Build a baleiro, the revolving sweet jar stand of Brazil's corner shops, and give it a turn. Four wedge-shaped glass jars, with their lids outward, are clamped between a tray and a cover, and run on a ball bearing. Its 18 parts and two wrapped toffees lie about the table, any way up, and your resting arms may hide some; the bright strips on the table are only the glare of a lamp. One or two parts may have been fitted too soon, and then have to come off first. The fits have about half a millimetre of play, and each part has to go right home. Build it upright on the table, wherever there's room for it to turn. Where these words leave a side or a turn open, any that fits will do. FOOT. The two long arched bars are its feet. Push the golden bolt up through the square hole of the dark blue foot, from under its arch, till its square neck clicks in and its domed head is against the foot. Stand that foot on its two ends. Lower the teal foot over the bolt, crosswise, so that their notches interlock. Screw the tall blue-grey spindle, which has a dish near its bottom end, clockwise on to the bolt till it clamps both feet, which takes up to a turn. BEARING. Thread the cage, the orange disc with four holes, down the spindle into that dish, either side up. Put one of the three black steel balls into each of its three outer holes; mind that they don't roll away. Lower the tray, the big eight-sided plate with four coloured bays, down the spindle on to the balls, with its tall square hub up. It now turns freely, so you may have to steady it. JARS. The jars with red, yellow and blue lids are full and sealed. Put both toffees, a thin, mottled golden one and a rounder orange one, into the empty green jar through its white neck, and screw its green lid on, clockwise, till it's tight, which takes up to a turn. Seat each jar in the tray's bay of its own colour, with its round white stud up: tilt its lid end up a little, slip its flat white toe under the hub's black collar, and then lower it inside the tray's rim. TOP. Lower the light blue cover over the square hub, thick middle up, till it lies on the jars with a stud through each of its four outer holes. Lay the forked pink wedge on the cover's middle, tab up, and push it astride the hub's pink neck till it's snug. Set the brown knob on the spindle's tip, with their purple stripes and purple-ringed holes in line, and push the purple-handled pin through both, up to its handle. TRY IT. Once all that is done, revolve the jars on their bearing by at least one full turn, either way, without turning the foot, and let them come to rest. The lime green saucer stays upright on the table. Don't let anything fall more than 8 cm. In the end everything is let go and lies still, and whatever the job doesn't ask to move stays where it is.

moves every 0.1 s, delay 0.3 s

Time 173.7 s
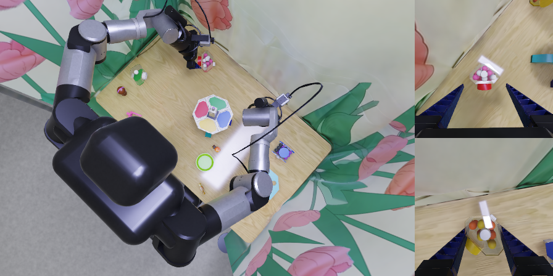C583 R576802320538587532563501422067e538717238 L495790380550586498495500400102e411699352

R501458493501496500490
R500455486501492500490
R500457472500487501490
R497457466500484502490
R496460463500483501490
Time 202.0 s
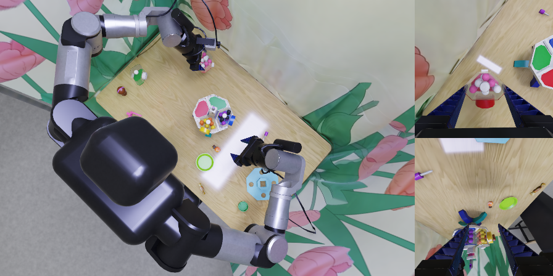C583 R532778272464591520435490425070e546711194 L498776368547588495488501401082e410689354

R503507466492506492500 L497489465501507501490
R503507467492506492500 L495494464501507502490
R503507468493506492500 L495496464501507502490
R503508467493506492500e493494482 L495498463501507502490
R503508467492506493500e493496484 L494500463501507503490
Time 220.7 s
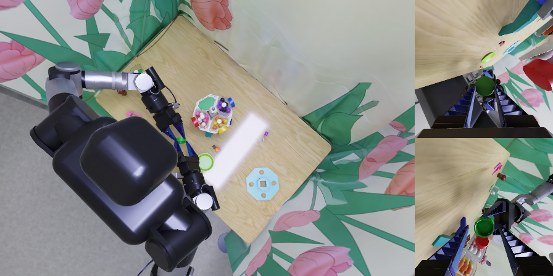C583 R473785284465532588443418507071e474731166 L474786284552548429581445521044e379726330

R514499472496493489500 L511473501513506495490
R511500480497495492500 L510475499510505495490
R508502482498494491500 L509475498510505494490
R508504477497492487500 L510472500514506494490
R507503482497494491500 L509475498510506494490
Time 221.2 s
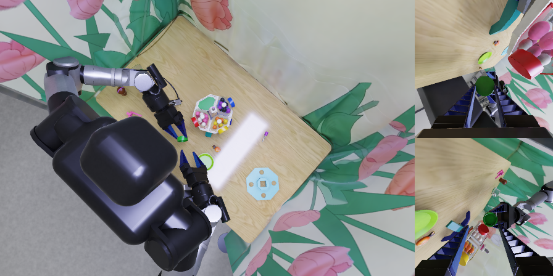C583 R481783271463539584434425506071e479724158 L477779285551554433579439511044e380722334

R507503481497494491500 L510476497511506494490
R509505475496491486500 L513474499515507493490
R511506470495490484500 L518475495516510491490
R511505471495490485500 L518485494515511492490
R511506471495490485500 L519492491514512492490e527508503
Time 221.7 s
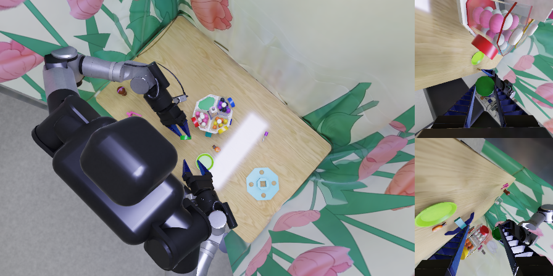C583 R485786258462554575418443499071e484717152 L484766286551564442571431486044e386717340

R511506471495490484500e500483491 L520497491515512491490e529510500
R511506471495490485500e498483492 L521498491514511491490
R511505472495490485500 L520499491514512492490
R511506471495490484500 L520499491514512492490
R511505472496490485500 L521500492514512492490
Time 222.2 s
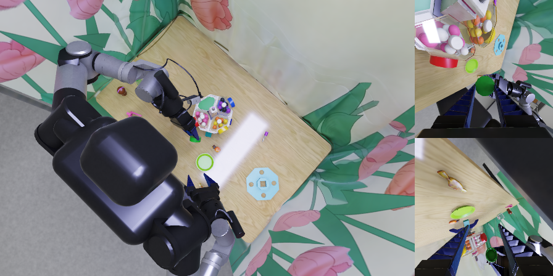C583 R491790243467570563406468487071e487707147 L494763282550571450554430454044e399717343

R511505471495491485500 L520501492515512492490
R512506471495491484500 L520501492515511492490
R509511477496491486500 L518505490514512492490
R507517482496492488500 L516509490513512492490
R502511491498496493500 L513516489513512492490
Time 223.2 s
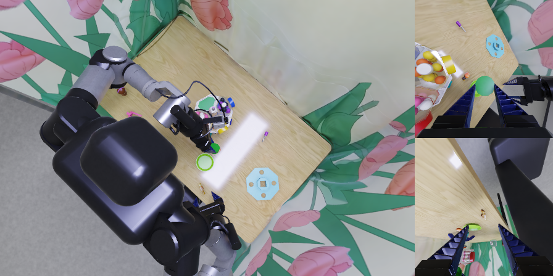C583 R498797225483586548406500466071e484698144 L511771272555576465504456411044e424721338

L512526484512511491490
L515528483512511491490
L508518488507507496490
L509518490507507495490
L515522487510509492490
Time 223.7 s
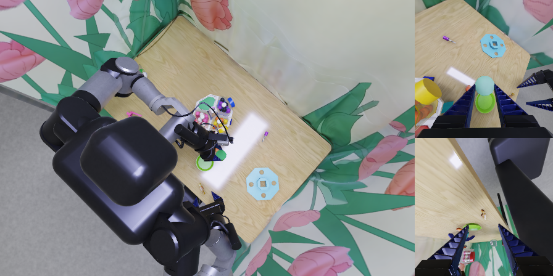C583 R498797225483586548406501466071e483698144 L518782265560573469481475405044e429726332

L509520488507507495490
L509521489507506495490
L512524488509507493490
L508523487508507495490
L504521495504504498490
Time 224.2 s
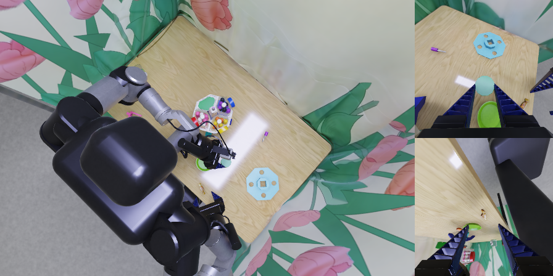C583 R498797225483586548406501466071e483698144 L524791260564571471468491406044e433730325

L501519498
L499518500
L499514499
L500511499
L500508499501501500490
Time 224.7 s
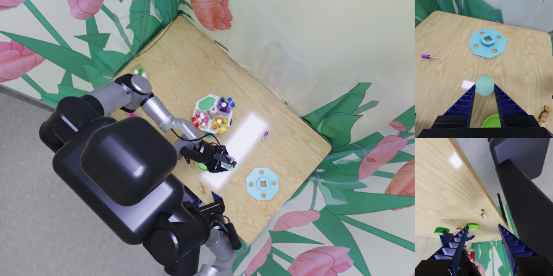C583 R498797225483586548406501466071e483698144 L527801256566570471461499408044e435733320

L499507499
L499506499
L499507499
L499507499
L499507499
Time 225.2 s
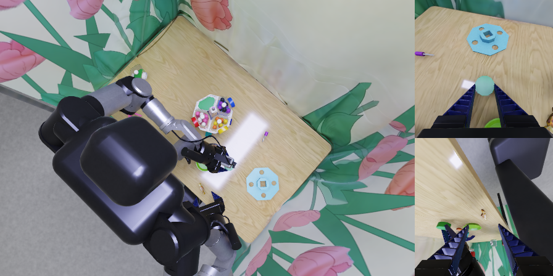C583 R498797225483586548406501466071e483698144 L527805256566570472461499408044e435734318

L499504499
L499502499
L498502500
L498502500
L498502500
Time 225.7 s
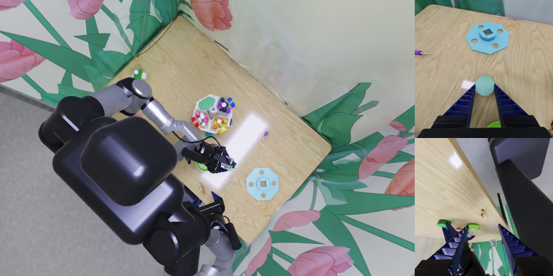C583 R498797225483586548406501466071e483698144 L527806256566570471460500408044e435735317

L498502500
L498502500
L498502500
L498502500
L499502500
L499502500
L498502500
L498502500
L498502500
L498502500
L498502500
L499502500
L499502500500499500540
L498502500500499500540
L499501500500500501540
L502497500500500500535
L502498501500500499520
L501499500500500499509
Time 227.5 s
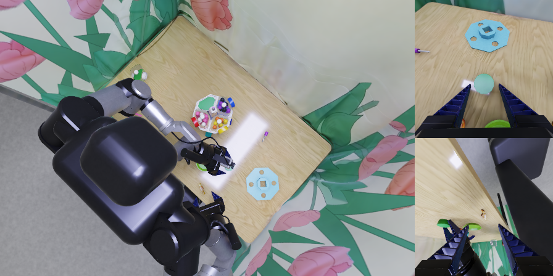C583 R498797225483586548406501466071e483698144 L526807256565570471461499408083e434735317

hold
hold
hold
L487485505
L474471511
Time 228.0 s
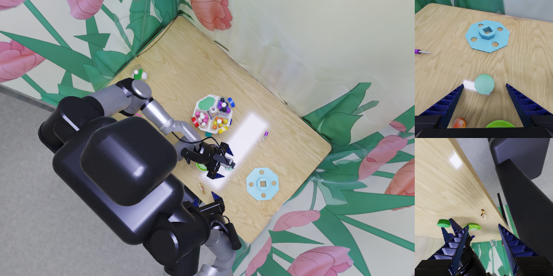C583 R498797225483586548406501466071e483698144 L526807256566570472461500408102e433734318

L472465508496496504500
L475465503492492508500
L480466501490489509500
L482468502490488510500
L482470502489488510500
L482471504489488510500e492500504
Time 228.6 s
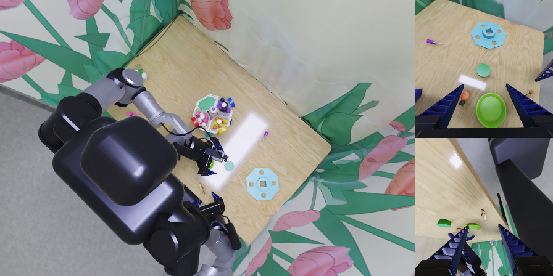C583 R498797225483586548406501466071e483698144 L513792261561574473472488405102e427732326

L482472512491487511500e492499504
L483472517492486511500
L484473524493485510500
L484474528494485510500
L484474531495485510500
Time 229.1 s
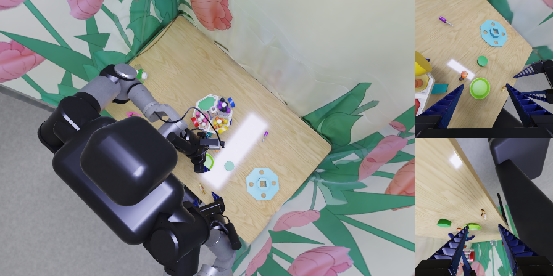C583 R498797225483586548406501466071e483698144 L504778265551582473500468405102e424730330

L485474531495485510500
L485477530495485509500
L485480529496485508500
L490488518497490505500
L489495519498489505500
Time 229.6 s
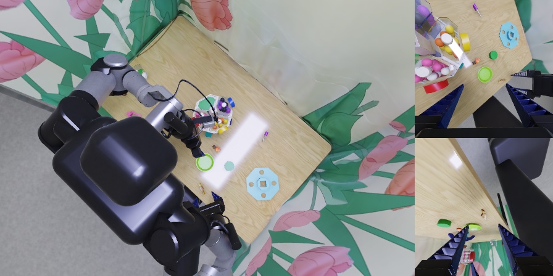C583 R498797225483586548406501466071e483698144 L494766280541588476534461414102e420725336

L482500524498485507500
L479504528499482507500e479488512
L478507527499481507500e477486512
L477508526500482507500
L477508525500482507500
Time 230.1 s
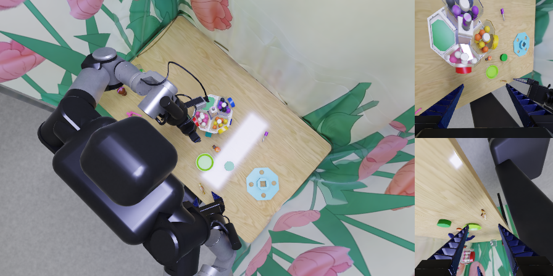C583 R498797225483586548406501466071e483698144 L485764294535592484562464431102e412721341

L477508526500482507500
L478508527499482507500e477486508
L477509527499481507500e477483508
L478509528500481507500
L477509526499481507500
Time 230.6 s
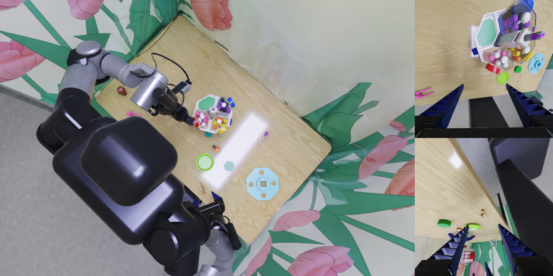C583 R498797225483586548406501466071e483698144 L475768306528596493584472453102e402716344

L477509527499481507500
L477509527500481507500
L478509527500481507500e484485503
L479508525500481506500e485484504
L480507523501481505500
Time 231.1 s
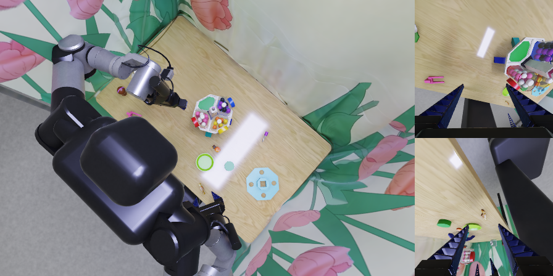C583 R498797225483586548406501466071e483698144 L463773322516599500598484489102e391710346

L481507519501481505500
L482507520502480504500
L482506520502480504500
L481506519502480504500e490490501
L482506520502480504500e492489501
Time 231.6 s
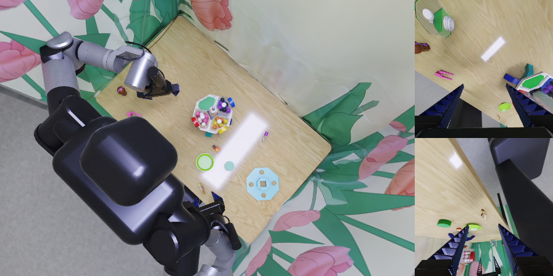C583 R498797225483586548406501466071e483698144 L454776332507600506598492521102e385706346

L482507519502481504500
L482507519502481504500
L482506520502480504500
L481506520502480504500
L481506519502481504500
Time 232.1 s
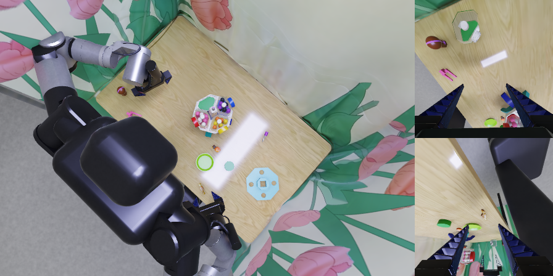C583 R498797225483586548406501466071e483698144 L445779342497599510584497554102e381703346

L489504512501489503500
L491503511501490503500e500492503
L490504512501488502500e500491503
L488504513502488502500
L493503506501493502500
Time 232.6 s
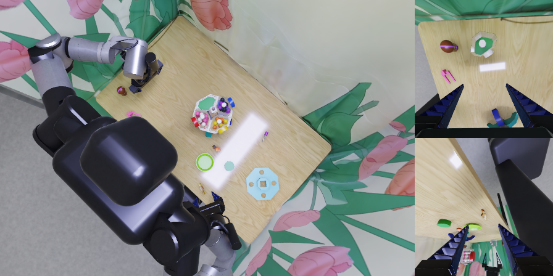C583 R498797225483586548406501466071e483698144 L437781350488599510564500576102e378701345

L494502506500494502500
L495502507500494501500
L494502506501494501500
L495502505501494501500
L495502506501495501500e501493502
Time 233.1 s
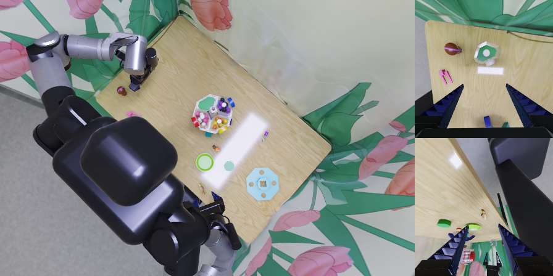C583 R498797225483586548406501466071e483698144 L433782354484598510554501584102e378699346

L495502506500495501500e501492503
L495501505500495501500
L497501504501497501500
L498501502
hold
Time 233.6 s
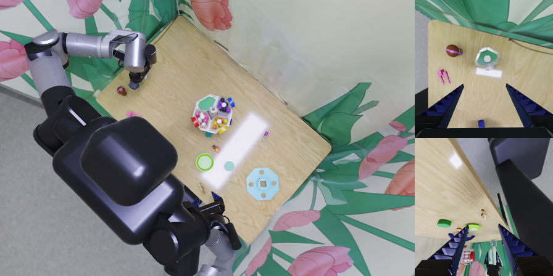C583 R498797225483586548406501466071e483698144 L431783356482598509546501589102e378698346

hold
hold
hold
hold
hold
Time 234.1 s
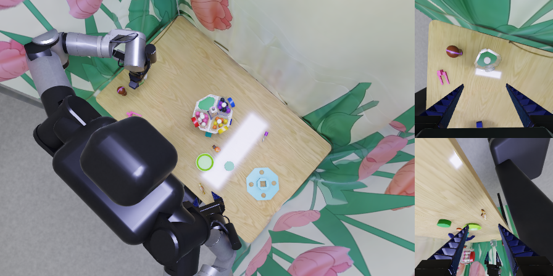C583 R498797225483586548406501466071e484698144 L431783356481598509546500589102e378698346

hold
R499505503500496501467 L495504506500493501500
R498511507500492501467 L489508512501486502500
R498514508499491500479 L486511513501483503500
R497514507499492500495 L486511513501483503500
R497512506500495500500 L487516511500487502500
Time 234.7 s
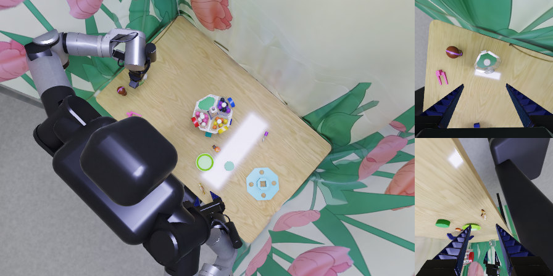C583 R498799226480586547408500461043e486701144 L428784359479597508537500593102e378699346

R497510504 L488520509500491502500
R498506503 L492515504500495501500
R498505503500499501500 L494513501
R498506502 L496513501
R498506502 L496513499
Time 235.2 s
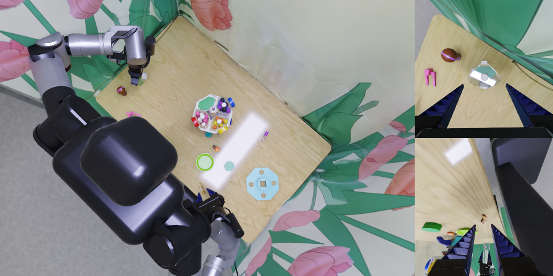C583 R497804230477586545411501454038e490707147 L423792364474597505517500599102e378702345

R498504501 L497509499
R498503501 L497508499
R498504501 L498507500
R499504501 L498507499
R499504500 L498507499
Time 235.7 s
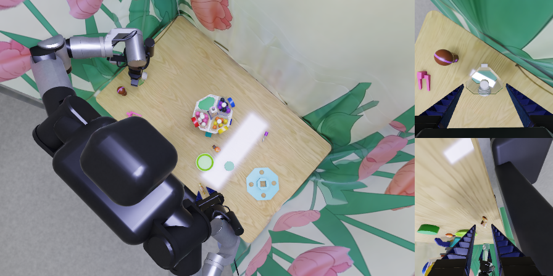C583 R496806230476586545412500453038e490709148 L421797365474597505517500599102e378704344

R498503500 L498507499
R498503501 L498506500
R499502501 L498504500
L499502499
hold
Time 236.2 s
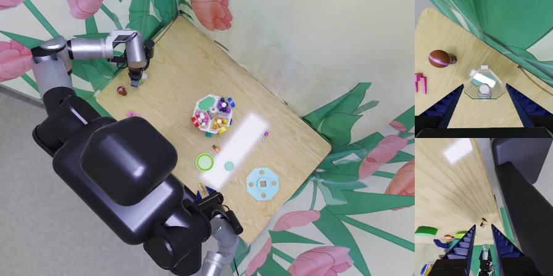C583 R496807231476586545412500453038e490710148 L420800365474596504517500599102e378705344

hold
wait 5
R500500500500500500462 L500500500500500500460
R500500500500500500462 L500500500500500500460
R500500500500500500476 L500500500500500500460
R500500500500500500490 L500500500500500500460
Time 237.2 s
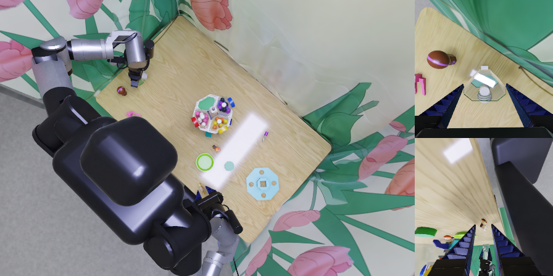C583 R496808231476586545412500453017e490711149 L420800364474596504517500599086e378705343

R500500500500500500490 L500500500500500500460
R500500500500500500490 L500500500500500500460
R500485500 L500485500
R500469501 L500470499
R497465510502494499490 L506469495498503496490
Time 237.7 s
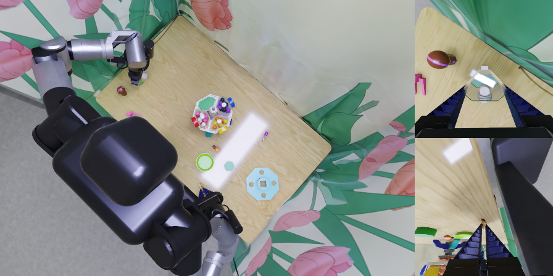C583 R496808231476586545412500453010e491710148 L420800364474596504517500599082e378704344

R492468518503489499490 L511476488494506492490
R494477517503491499490 L508485489495505494490
R493482520504488499490 L508491488495506493490
R490482525504485500490 L512495482492508491490
R491485522504488500490e516517512 L508497487494506493490
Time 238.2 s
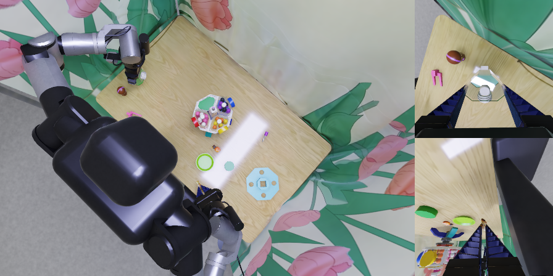C583 R493794236472585545416501445010e495708148 L422789361480598500522505597082e374698344

R491485522504487499490e516518514 L509496487494506493490
R488483526505485500490 L510495483492508491490
R491485523504488500490 L509496487494506493490
R490486521503488500490 L508496487494505493490e495503496
R488483525505485499490 L512495482491508491490e494505495
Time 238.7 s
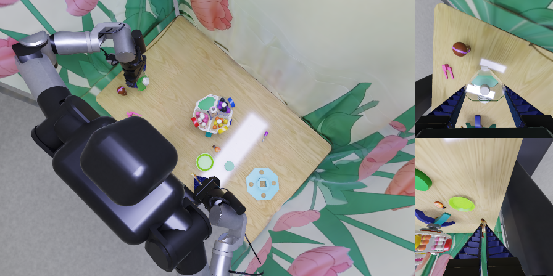C583 R488786248462582542432506427010e505715154 L427788352494599488537514592082e370695343

R491485521505488499490 L509497486493506493490
R490485521504487500490 L509497488494505493490
R488483525504485500490 L511496483492507491490
R492486522504488500490 L508497488494505493490
R491487521504488500490 L508496488494505493490
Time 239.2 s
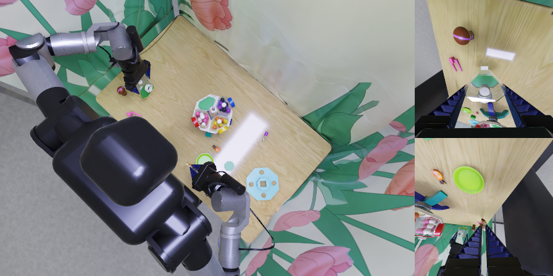C583 R483778259452580537452512413010e517724168 L432786343506596474552520583082e368696341

R489484525504485499490 L511495483492508491490
R491486521504488499490 L509497487493505493490
R497494509514477493490 L509497486493506492490
R499500501524464487490 L511495481491509490490
R500500500527460484490e508498510 L513494478489509489490
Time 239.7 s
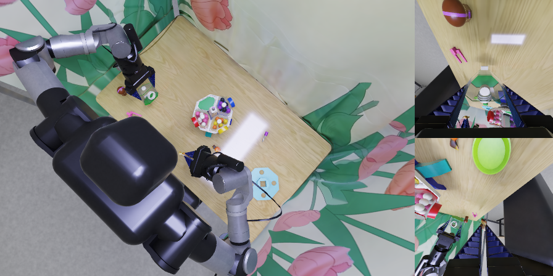C583 R478771270446578532471518406010e526729183 L436785335514591462563522575082e368699340

R500500500528459484490e506499509 L514494479489509489490
R500499500528459485490 L514494479490509489490
R500500499528460485490 L514494478489510489490
R500500499528460485490 L513495478489510489490
R499499499528459484490 L514495479489510489490
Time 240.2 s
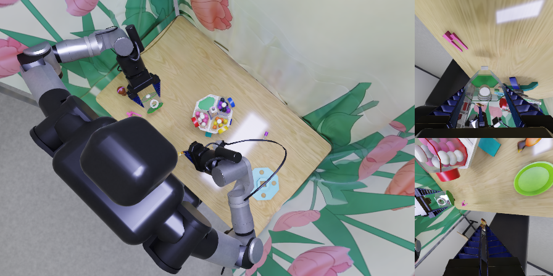C583 R478772270445578530552560440010e531728190 L443782323523577441581519556082e371708338

R499499500528459484490 L513494478489510489490
R499499500528459485490 L514494478489509489490
R499499499528460485490e504496499 L513494478489509489490
R500499499528460484490e503496497 L513494478489510489490
R490493509521472493490 L513494479490510489490
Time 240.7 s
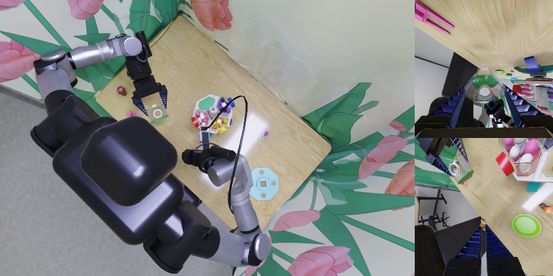C583 R478772270445578529583548527010e535725193 L450779310524559423592510537082e379718336

R481487520513483502490 L513494480490509490490
R484489518507491503490 L508496487493506493490
R485489518507491503490 L504498496497502497490
R481486521509488504490 L501498501e501493506
R486489517507491503490 L501498500e500491508
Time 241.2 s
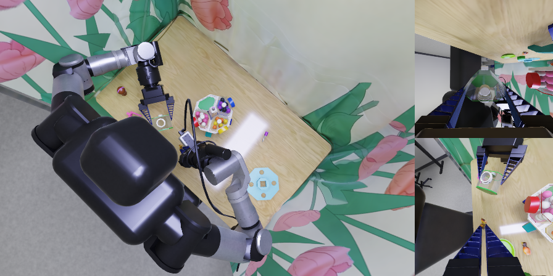C583 R472767277439573529566528569010e536726199 L455777301520543412598499522082e387724335

R485490518507491503490
R481487522509488505490
R485489517507492504490 L501498501
R488491516506493503490
R486490516507491503490
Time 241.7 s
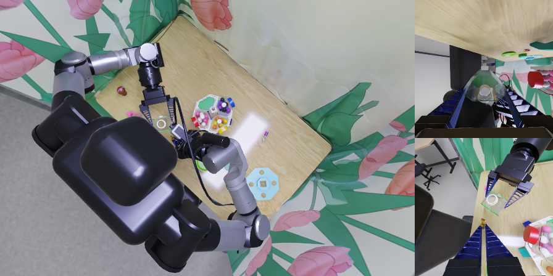C583 R464761286429565526551521583010e535728208 L455777301520542412598499522082e389723336

R487490516507492503490 Le500493506
R491493511505495502490 Le500493506
R492497509503496501490
R492500509503495501490
R493501508503496502490e492505509
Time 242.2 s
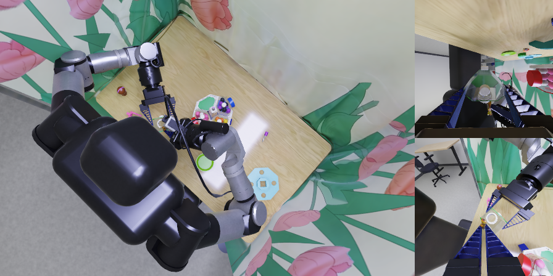C583 R458757293423559524539514591010e533730218 L455777301520542412598499522082e389722337

R495500506502497502490e493505506
R497500505502498501490
R497500505502498501490
R497500505502498501490 Le501494505
R496500505502498501490 Le501494505
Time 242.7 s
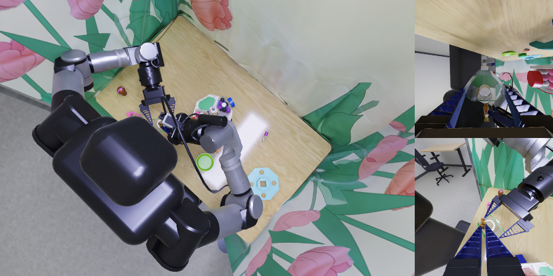C583 R455757296420556522533511594010e531732222 L455777301520542412598499522082e389722338

R497500504
R498499502
hold
hold
hold
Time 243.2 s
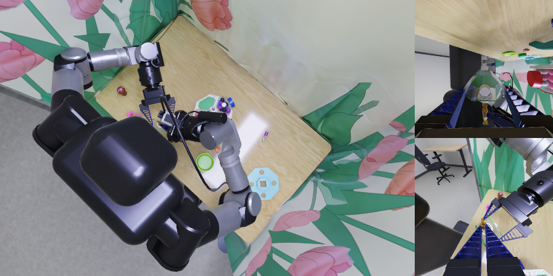C583 R454757299419555521531509595010e530732224 L455777301520542412598499522082e389721339

hold
hold
hold
hold
R500506499501499499490
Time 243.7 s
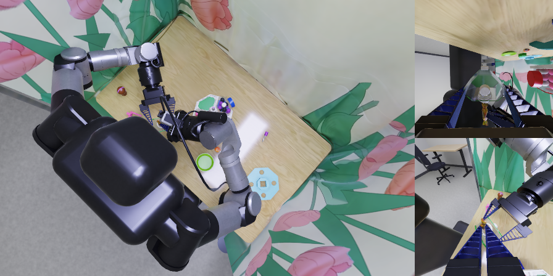C583 R454757299419555521530508595010e529732224 L455777301520542412598499522082e389720339

R500511499
R501513500
R500512501
R500511501
R500509501
R501508501
R500507501
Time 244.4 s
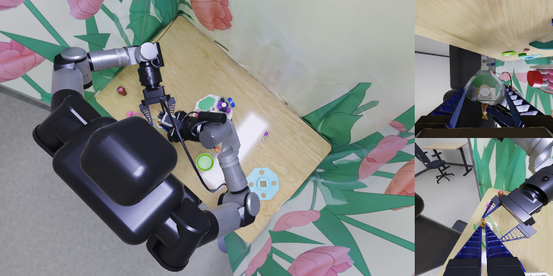C583 R453762299419556521530507595010e529733223 L455777301520542412598499522082e389720339

R500507501
R500507501
R501506501
R500504500
hold
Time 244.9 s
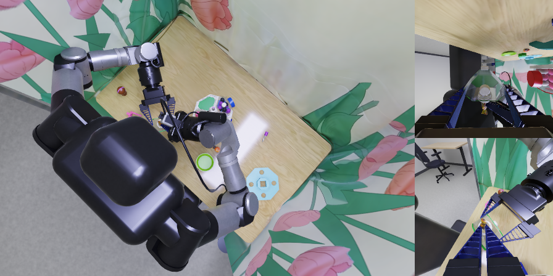C583 R453765299419556521530507595010e528734223 L455777301520542412598499522082e389720339

hold
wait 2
R501500500500500500514
R500500500500500500509
R500500500500500500506
hold
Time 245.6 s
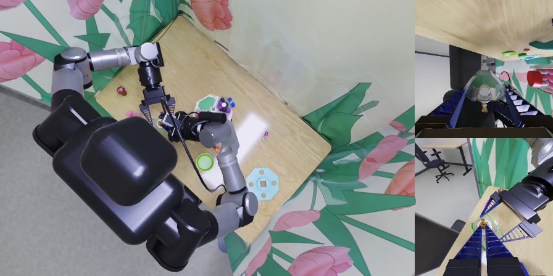C583 R453766299420556521530507595011e527734223 L455777301520542412598499522082e389720339

hold
hold
R508484496
R516467492
R527479490500502496500
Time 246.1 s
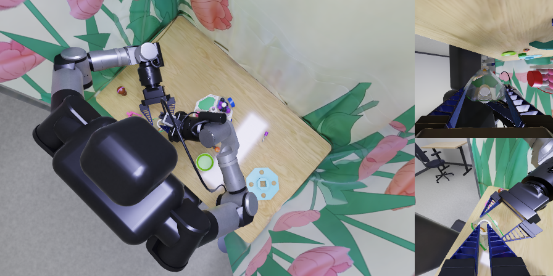C583 R453766299420556521530507595019e528733222 L455777301520542412598499522082e389720339

R532499488500503494500
R528506488499503495500
R526510489498504495500
R528515488498504494500
R530518487498504494500
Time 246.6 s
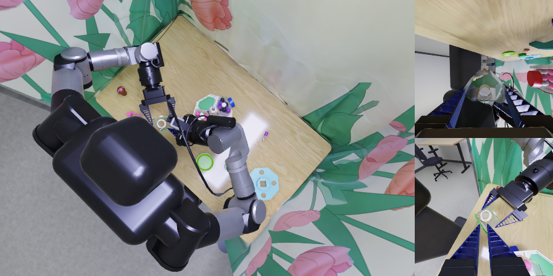C583 R467761294424561523534507594019e534729216 L455777301520542412598499522082e389720339

R518511492499503496500
R518511492499503496500
R525514490498504495500
R531518488498505494500
R519510493499502496500
